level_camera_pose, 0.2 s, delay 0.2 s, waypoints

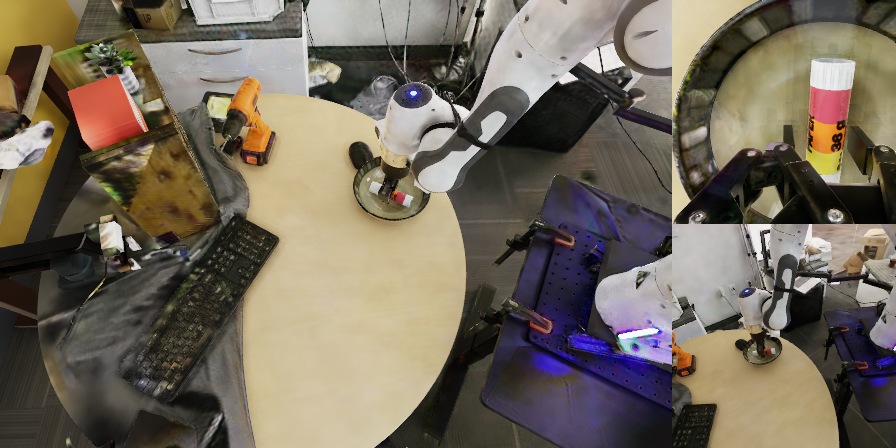R 142 884 547, 0 100 1, -45 1 -89, 49. Camera 915, 0 89 46, 100 0 0
R536721387500600501455501411049

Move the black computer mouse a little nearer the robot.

R535706388500600500454500411049
